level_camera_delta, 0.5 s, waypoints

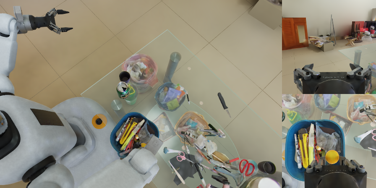R 9 886 0, 1 98 17, 80 9 -59, 38. L -370 836 650, 92 26 28, 29 0 -96, 102. Camera 1016, 0 96 28, 100 0 0

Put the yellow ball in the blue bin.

R477555487500500501495
